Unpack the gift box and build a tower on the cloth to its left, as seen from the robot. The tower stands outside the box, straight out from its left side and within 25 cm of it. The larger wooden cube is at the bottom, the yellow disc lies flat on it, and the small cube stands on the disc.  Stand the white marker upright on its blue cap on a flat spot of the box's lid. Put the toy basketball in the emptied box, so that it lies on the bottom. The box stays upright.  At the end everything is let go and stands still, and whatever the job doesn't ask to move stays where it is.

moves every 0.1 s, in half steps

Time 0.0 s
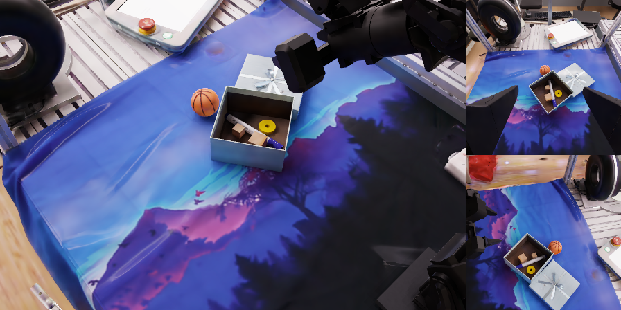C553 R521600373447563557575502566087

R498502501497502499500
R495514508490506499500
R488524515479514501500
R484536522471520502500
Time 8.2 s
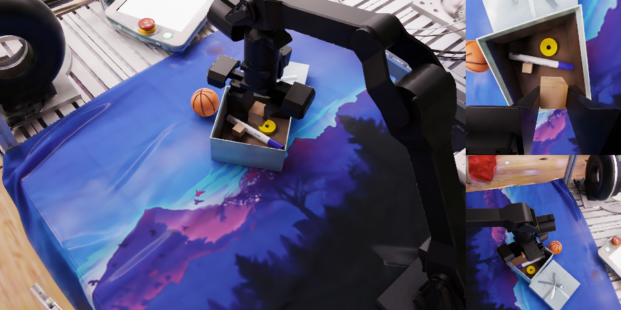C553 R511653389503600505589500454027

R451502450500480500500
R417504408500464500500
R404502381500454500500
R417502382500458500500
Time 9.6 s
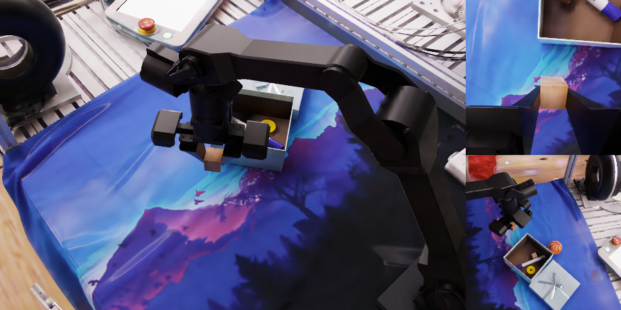C553 R491656363501600506599500485027

R500526500
R500526500
R500526500
R502528499
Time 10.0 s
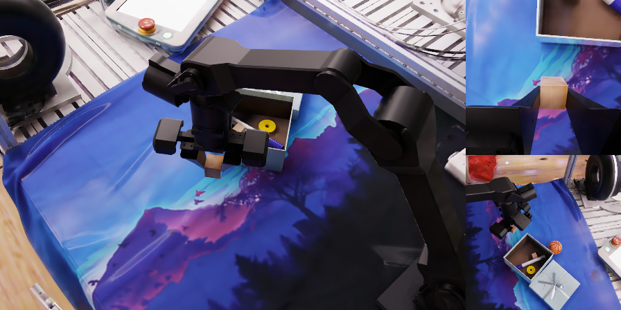C553 R491661363501600506599500485027

R500526500
R500516500
R500514500
R500518500
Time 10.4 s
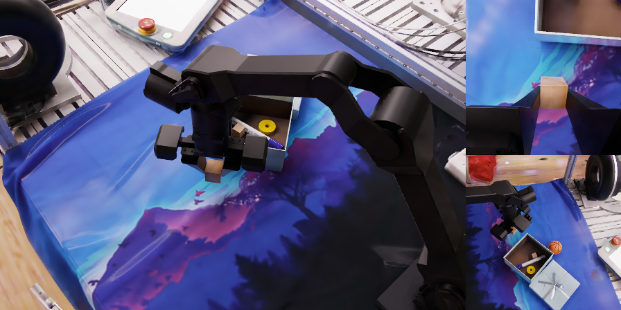C553 R491665363501600506599500486027

R500516500
R500516500
R500514500
R502514499
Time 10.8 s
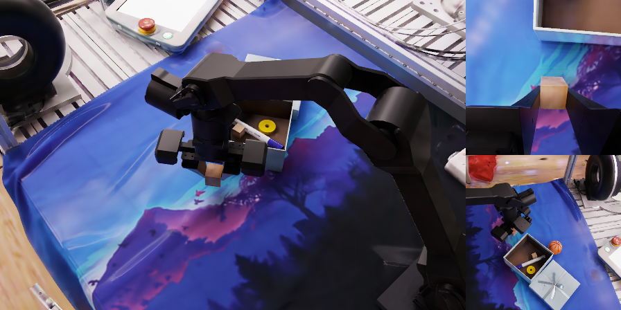C553 R491668363501600506599500486027

R502512499
R502512499
R500512500
R500512500
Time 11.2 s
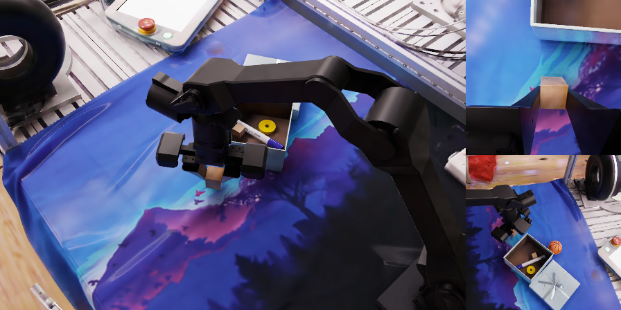C553 R491670363501600506599500486027

R499510498
R502510499
R500508500
R499508498
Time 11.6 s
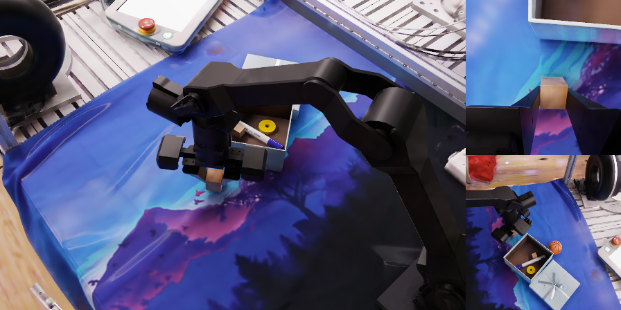C553 R491672363501600506599500486027

R500510500
R502510499
R500510500
R500510500
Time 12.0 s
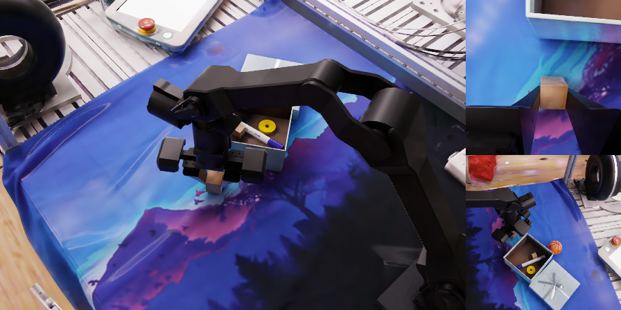C553 R491674363501600506599500486027

R500508500
R502506499
hold
hold
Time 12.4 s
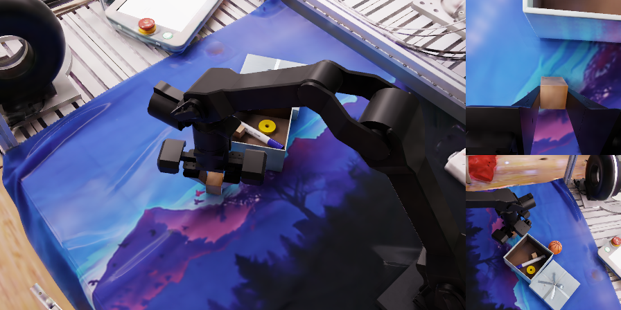C553 R491675363501600506599500486027

hold
hold
R500500500500500500522
R499498498500500500522
R500496500500500500514
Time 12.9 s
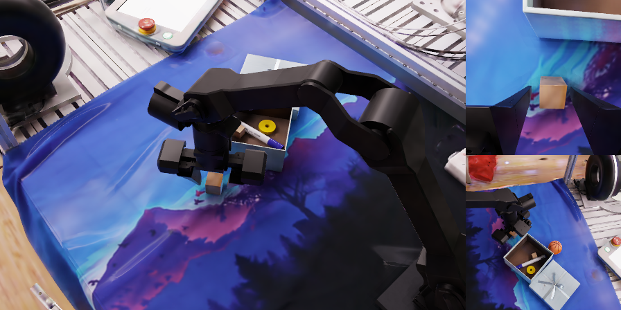C553 R491675363501600506599500486052

R498490501
R500482500
R502474499
R502472499
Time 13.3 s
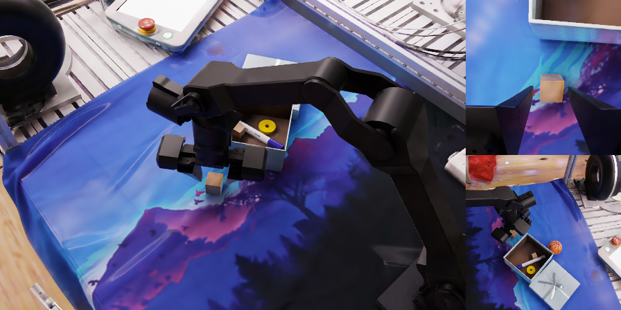C553 R491671363501600506599500486047

R500472500
R500472500
R500472500
R500472500
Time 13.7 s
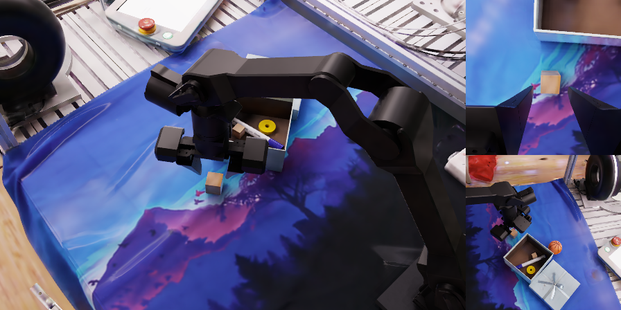C553 R491665363501600506599500486047

R499474498
R500474500
R500472500
R500472500
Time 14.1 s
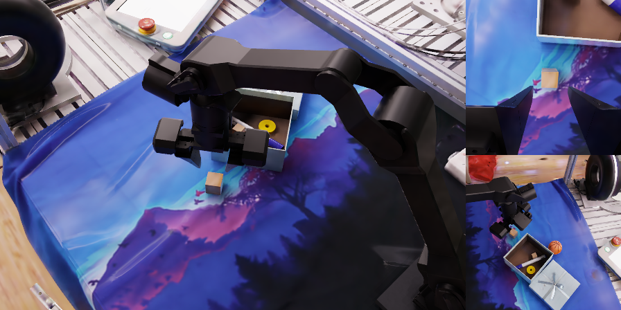C553 R491660363501600506599500486047

R502472499
R500482500
R500494500
hold
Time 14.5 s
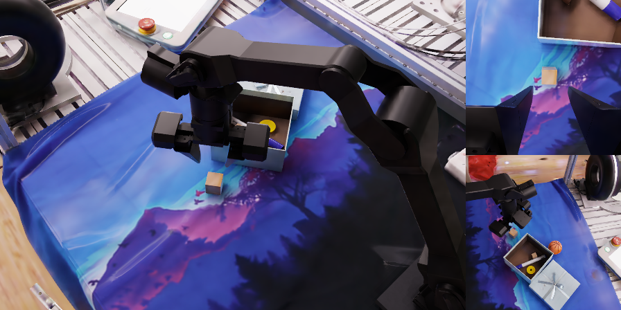C553 R491657363501600506599500486047

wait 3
R507500519
R530498564500504500500
R559496621500510500500
R591494656503514501500
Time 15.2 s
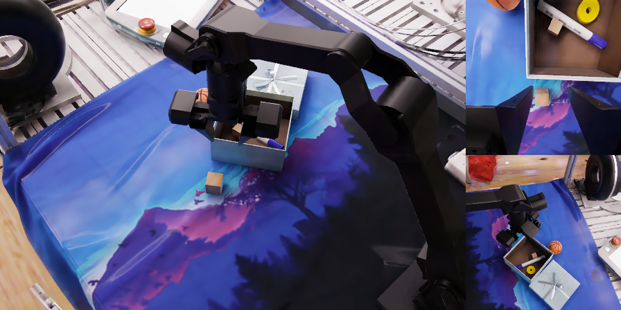C553 R499657379501600506598500481047

R609494654502512499500
R605496630502510499500
R572498582502506499500
R531500533
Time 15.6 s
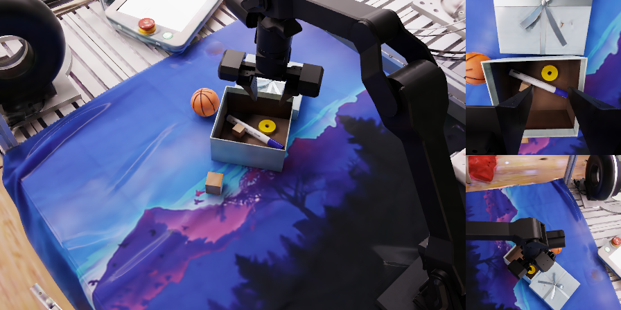C553 R517656401502600507597500475047

R504500507
hold
hold
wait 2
R500510500
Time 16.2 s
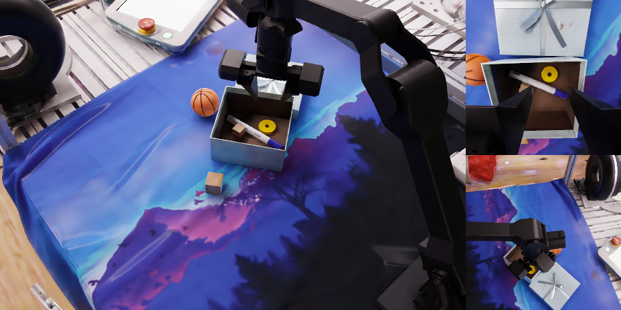C553 R517656401502600507597500476047

R502522499
R502530499
R503528501
R503530501
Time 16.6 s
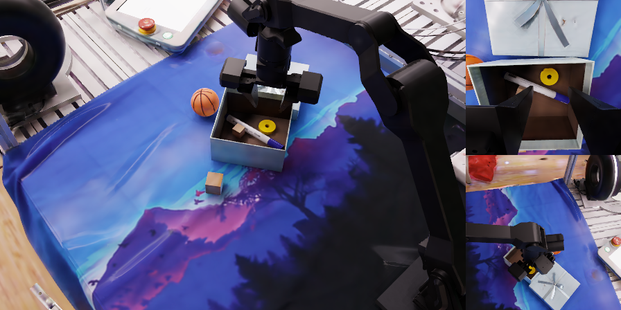C553 R517662401502600507597500476047

R500528500
R500520500
R498516501
R500518500
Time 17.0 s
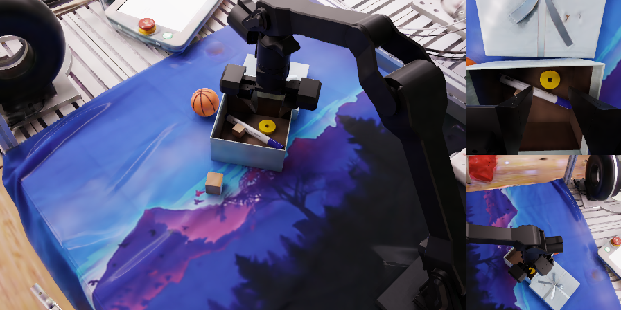C553 R517666401502600507597500476047

R501520497
R502520499
R500518500
R500516500
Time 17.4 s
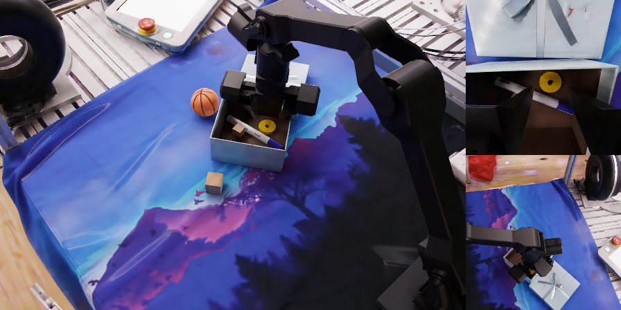C553 R517669401502600507597500476047

R498514501
R501512502
R500512500
R501512497
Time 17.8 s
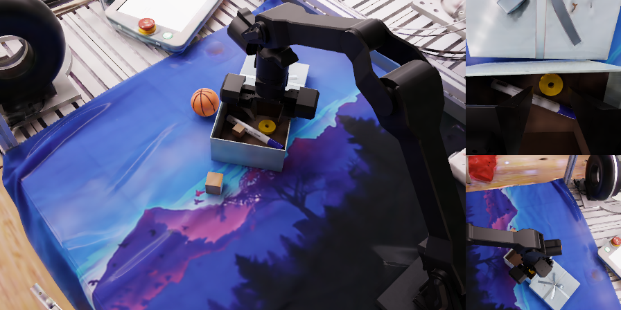C553 R517671401502600507597500476047

R499510498
R500512500
R500510500
R501510497
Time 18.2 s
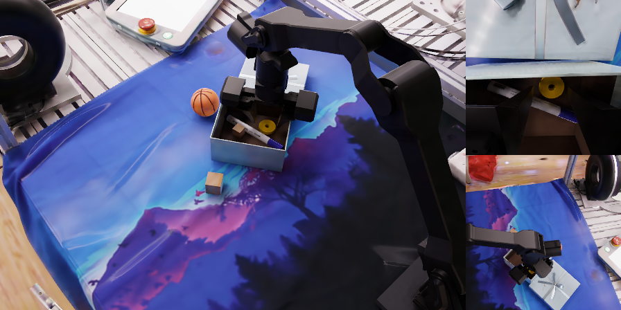C553 R517673401502600507597500476047

R502510499
R500510500
R500510500
R500510500
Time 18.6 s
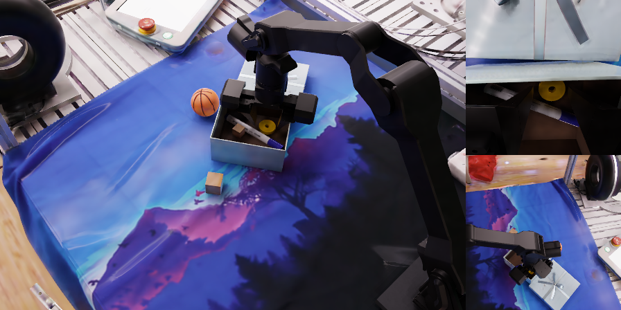C553 R517675401502600507597500476047

R500510500
R500508500
R500506500
hold
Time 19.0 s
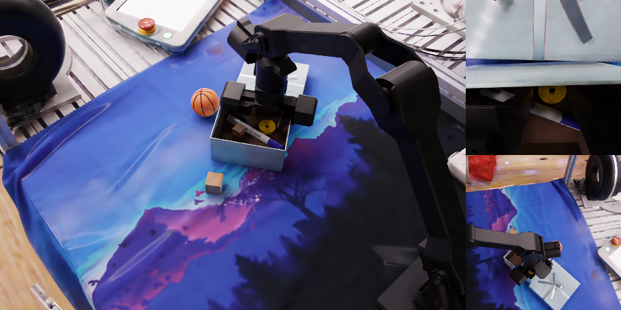C553 R517676401502600507597500476047

hold
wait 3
R500500500500500500481
R500500500500500500481
R499500498500500500492
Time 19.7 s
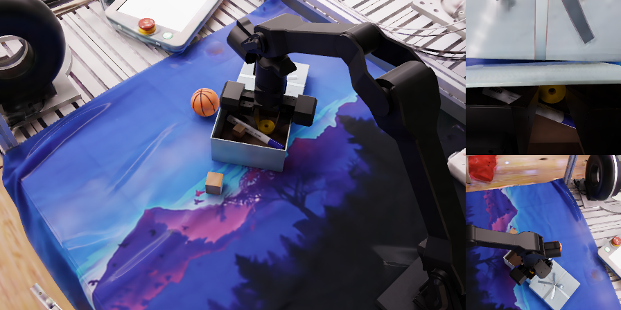C553 R517676401502600507597500476033

R502500499500500500495
R502502499500500500495
R502500499500500500495
R500490500500500500505
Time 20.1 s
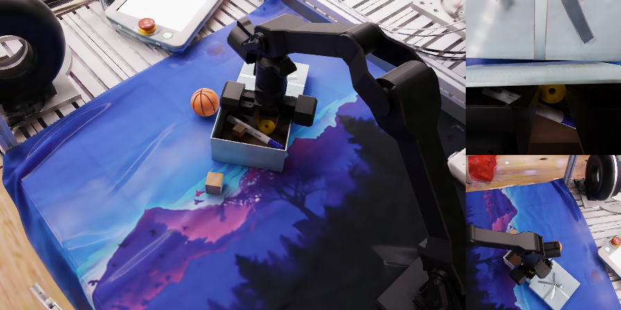C553 R517676401502600507597500476033

R502480499
R498472501
R497470502
R497470502
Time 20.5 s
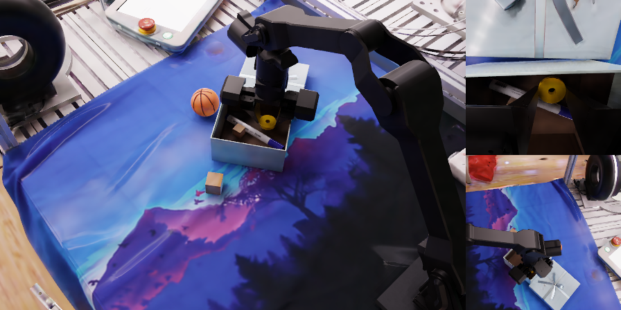C553 R517672401502600506597499476033

R500470500
R499470503
R498472501
R498470501
